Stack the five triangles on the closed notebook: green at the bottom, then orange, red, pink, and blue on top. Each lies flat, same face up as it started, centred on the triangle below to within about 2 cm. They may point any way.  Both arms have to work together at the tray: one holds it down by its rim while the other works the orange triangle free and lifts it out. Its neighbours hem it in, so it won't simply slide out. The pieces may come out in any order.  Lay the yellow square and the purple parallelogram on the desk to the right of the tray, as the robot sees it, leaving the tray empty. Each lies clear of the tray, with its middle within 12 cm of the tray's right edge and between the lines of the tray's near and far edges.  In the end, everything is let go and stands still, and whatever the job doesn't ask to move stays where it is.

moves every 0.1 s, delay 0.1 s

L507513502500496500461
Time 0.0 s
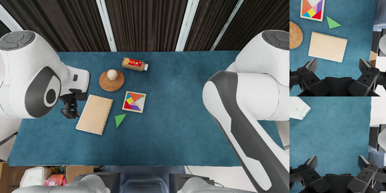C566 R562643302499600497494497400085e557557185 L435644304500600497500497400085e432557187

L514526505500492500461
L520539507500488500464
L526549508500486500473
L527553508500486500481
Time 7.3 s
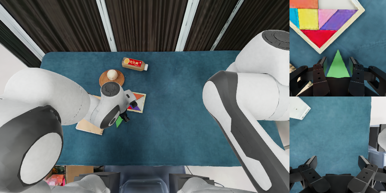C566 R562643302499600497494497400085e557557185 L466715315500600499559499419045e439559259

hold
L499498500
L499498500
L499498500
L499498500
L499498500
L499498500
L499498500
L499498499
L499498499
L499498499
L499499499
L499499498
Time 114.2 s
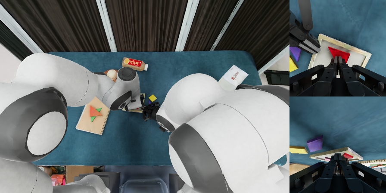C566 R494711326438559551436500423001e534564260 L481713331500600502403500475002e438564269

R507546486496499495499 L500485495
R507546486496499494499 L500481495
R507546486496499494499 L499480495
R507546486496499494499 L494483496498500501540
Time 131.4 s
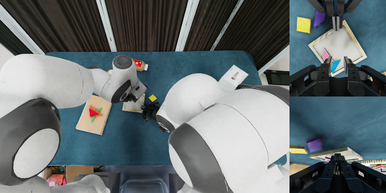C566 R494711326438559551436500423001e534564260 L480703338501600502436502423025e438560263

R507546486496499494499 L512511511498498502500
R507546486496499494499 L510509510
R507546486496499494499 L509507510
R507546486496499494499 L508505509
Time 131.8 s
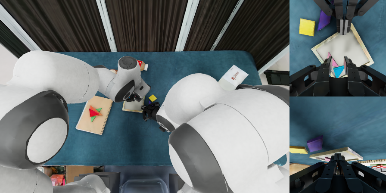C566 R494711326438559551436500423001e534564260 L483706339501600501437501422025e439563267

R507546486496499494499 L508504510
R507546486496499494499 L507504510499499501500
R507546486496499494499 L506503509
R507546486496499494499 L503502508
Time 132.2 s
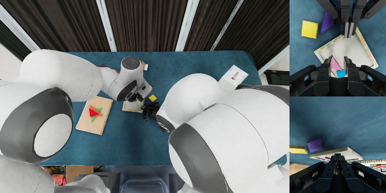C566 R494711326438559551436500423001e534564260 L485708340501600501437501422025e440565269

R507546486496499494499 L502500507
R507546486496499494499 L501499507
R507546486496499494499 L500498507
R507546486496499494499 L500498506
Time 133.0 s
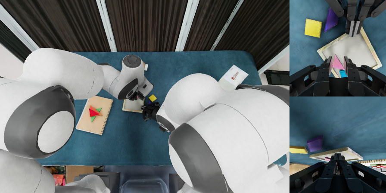C566 R494711326438559551436500423001e534564260 L486708342500600500438500422025e440566270

R507546486496499494499
R507546486496499494499
R507546486496499494499
R507546486496499494499
R507546486496499494499 L501504500500498500500
R507546486496499494499 L501508500500497500500
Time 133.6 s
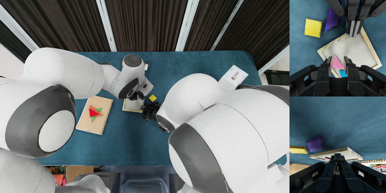C566 R494711326438559551436500423001e534564260 L486708342500600500438500421025e441566271

R507546486496499494499 L502510500500496500500
R507546486496499494499 L502511501
R507546486496499494499 L502512503
R507546486496499494499 L502510504
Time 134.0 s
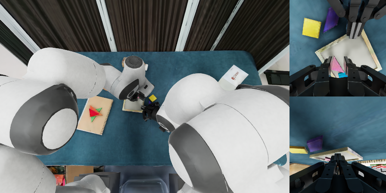C566 R494711326438559551436500423001e534564260 L486711341498600499441498420025e441567272

R507546486496499494499 L502509504
R507546486496499494499 L502507504
R507546486496499494499 L502506504
R507546486496499494499 L502504504
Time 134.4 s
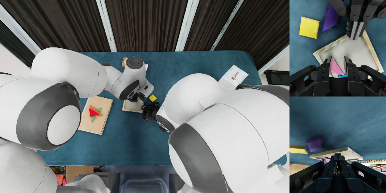C566 R494711326438559551436500423001e534564260 L486713341498600498441497419025e442568274

R507546486496499494499 L502504504
R507546486496499494499 L502504504
R507546486496499494499 L502503504
R507546486496499494499 L502503504
R507546486496499494499 L502503504
R507546486496499494499 L502503503
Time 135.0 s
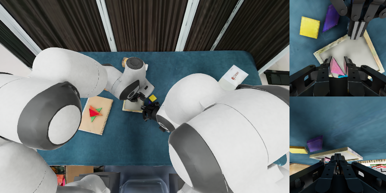C566 R494711326438559551436500423001e534564260 L486713341498600499441498419025e442568274

R507546486496499494499 L501503502
R507546486496499494499 L500502501
R507546486496499494499
R507546486496499494499
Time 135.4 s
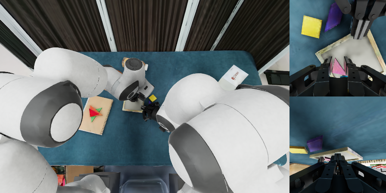C566 R494711326438559551436500423001e534564260 L486714342500600500441500419025e442569275

R507546486496499494499
R507546486496499494499
R507546486496499494499
R507546486496499494499 L500499499500501500475
R507546486496499494499 L500499499500501500475
R507546486496499494499 L500498499500501500478
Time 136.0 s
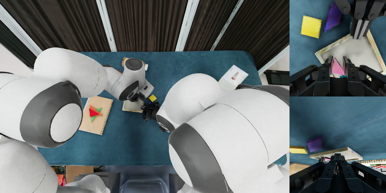C566 R494711326437559551436500423001e534564260 L486714342500600500441500419014e442569274

R507546486496499494499 L500498499500500500487
R507546486496499494499 L500498499500500500487
R507546486496499494499 L500499499500500500487
R507546486496499494499
R507546486496499494499
R507546486496499494499
R507546486496499494499
R507546486496499494499 L499488498
R507546486496499494499 L499478498
R507546486496499494499 L484462491499504500490
R507546486496499494499 L469449483499507500490
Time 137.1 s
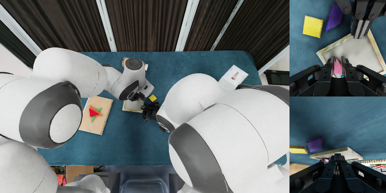C566 R494711326437559551436500423001e534564260 L487712343500600501440501420013e441567272

R508546486495499494499 L454452476498508501490
R508546486495499494499 L445461470498508501490
R508546486495499494499 L444473466498508502490
R508546486495499494499 L460483469498506501490
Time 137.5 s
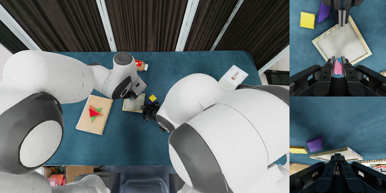C566 R494711326437559551436500423001e534564260 L474701340500600502434501425013e437560262

R508546486495499494499 L463490469498506501490
R508546486495499494499 L464493471498506500490
R508546486495499494499 L459494471499507500490
R508546486495499494499 L466495477500505499490
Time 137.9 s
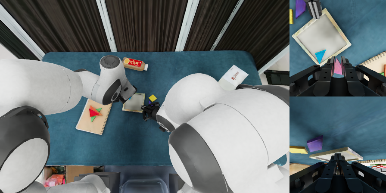C566 R494711326437559551436500423001e534564260 L463700333499600500430499429013e435556255

R508546486495499494499 L464494477500505499490
R508546486495499494499 L463494476500506499490
R508546486495499494499 L458495474500507500490
R508546486495499494499 L465495478500506500490
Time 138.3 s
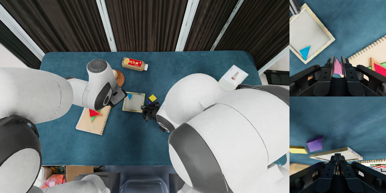C566 R494711326437559551436500423001e534564260 L453699328500600499426499433013e434554250

R508546486495499494499 L463495477501506500490
R508546486495499494499 L461495477501506500490
R508546486495499494499 L457495475501506499490
R508546486495499494499 L464496479500505500490
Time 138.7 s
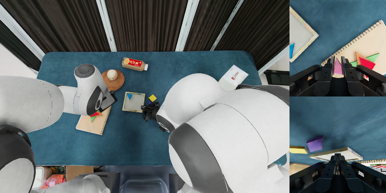C566 R494711326437559551436500423001e534564260 L442699323499600499422499437013e434553245

R508546486495499494499 L467498480500505500490
R508546486495499494499 L471500482501505500490
R508546486495499494499 L474502483501505499490
R508546486495499494499 L476503483501504499490
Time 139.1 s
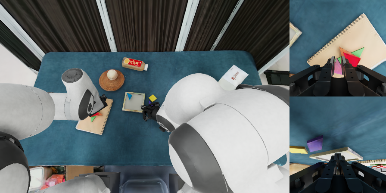C566 R494711326437559551436500423001e534564260 L433700319499600500419499441013e433552242

R508546486495499494499 L479502485500503499490
R508546486495499494499 L483501487500503499490
R508546486495499494499 L488499490
R508546486495499494499 L493501493
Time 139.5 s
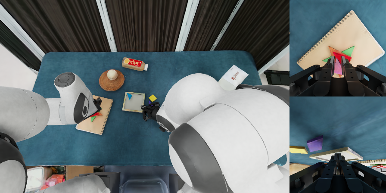C566 R494711326437559551436500423001e534564260 L428701316499600499418499443013e432552242

R508546486495499494499 L496504494
R508546486495499494499 L497506495
R508546486495499494499 L497509495
R508546486495499494499 L497510496
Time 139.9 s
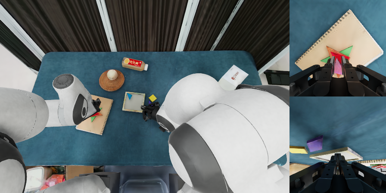C566 R494711326437559551436500423001e534564260 L428702315499600500418499443013e432552242

R508546486495499494499 L497509496
R508546486495499494499 L497508496
R508546486495499494499 L497506497
R508546486495499494499 L496504497
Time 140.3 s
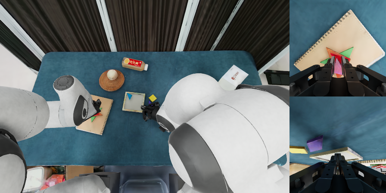C566 R494711326437559551436500423001e534564260 L428703315500600500418500443013e432552243

R508546486495499494499 L496503497
R508546486495499494499 L496503497
R508546486495499494499 L496503497
R508546486495499494499 L498503498
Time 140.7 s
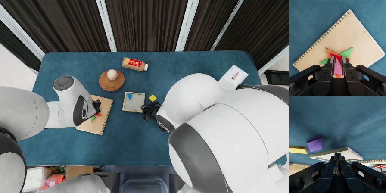C566 R494711326437559551436500423001e534564260 L427704315500600500418500443013e431552243

R508546486495499494499 L499502499
R508546486495499494499
R508546486495499494499
R508546486495499494499
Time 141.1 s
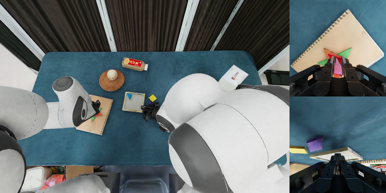C566 R494711326437559551436500423001e534564260 L427704314500600500417500444013e431552244

R508546486495499494499
R508546486495499494499 L502500501
R508546486495499494499 L504502502
R508546486495499494499 L504505502
R508546486495499494499 L504507501
R508546486495499494499 L504508501
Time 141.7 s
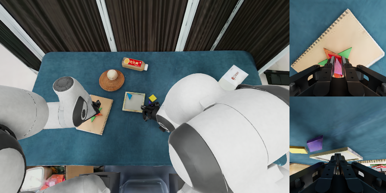C566 R494711326437559551436500423001e534564260 L427705315500600500416500445013e431553245

R508546486495499494499 L503507501
R508546486495499494499 L502506501
R508546486495499494499 L501504502
R508546486495499494499 L501502502
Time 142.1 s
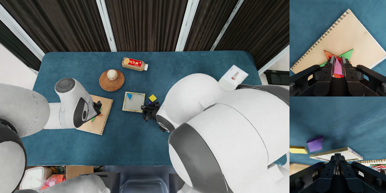C566 R494711326437559551436500423001e534564260 L428707314500600500416500446013e430553247

R508546486495499494499 L500501502
R508546486495499494499 L500500503
R508546486495499494499 L500500503
R508546486495499494499 L500500503
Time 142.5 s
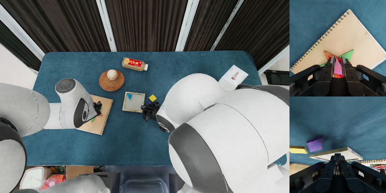C566 R494711326437559551436500423001e534564260 L428707314500600500417500445013e430553247

R508546486495499494499 L500500502
R508546486495499494499 L500500502
R508546486495499494499
R508546486495499494499
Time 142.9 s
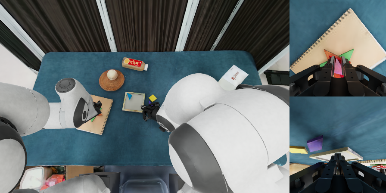C566 R494711326437559551436500423001e534564260 L428707315500600500417500444013e429553247

R508546486495499494499
R508546486495499494499
R508546486495499494499
R508546486495499494499
R508546486495499494499 L501500499500500500522
R508546486495499494499 L501500499500500500522
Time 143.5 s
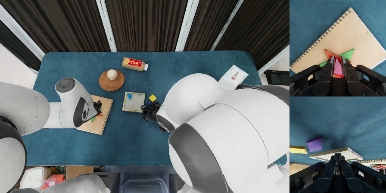C566 R494711326437559551436500423001e534564260 L428707315500600500417500444014e429553247

R508546486495499494499 L501500499500500500521
R508546486495499494499 L501500499500500500513
R508546486495499494499 L501500499500500500505
R508546486495499494499
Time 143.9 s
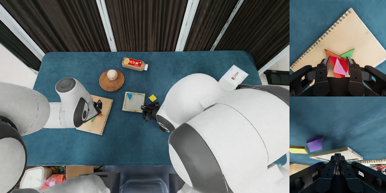C566 R494711326437559551436500423001e534564260 L428707315500600500417500444035e430553247

R508546486495499494499
R508546486495499494499
R508546486495499494499
R508546486495499494499
R508546486495499494499
R508546486495499494499
R508546486495499494499 L500489498
R508546486495499494499 L500478497
R508546486495499494499 L513475504500504500500
R508546486495499494499 L526473510500509501500
R508546486495499494499 L535476515500511501500
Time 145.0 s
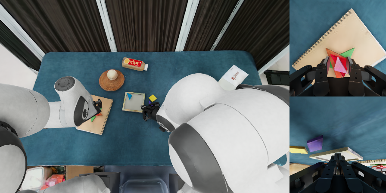C566 R494711326437559551436500423001e534564260 L430703316500600501417500445035e431553245

R508546486495499494499 L542482519499512500491
R508546486495499494499 L543488521499511500491
R508546486495499494499 L544493523498511499494
R508546486495499494499 L533497518498508499500
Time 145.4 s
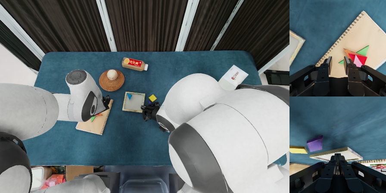C566 R494711326437559551436500423001e534564260 L442699322499600502410500455026e434552243

R508546486495499494499 L534500520498508500500
R508546486495499494499 L535502521498509500500
R508546486495499494499 L540502524497510500500
R508546486495499494499 L533501520497508500500
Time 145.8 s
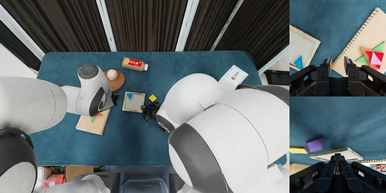C566 R494711326437559551436500423001e534564260 L452699327499600502407500464026e435553247

R508546486495499494499 L535504521497509500500
R508546486495499494499 L536506523498509500500
R508546486495499494499 L538508524498510500500
R508546486495499494499 L533507520498508500500
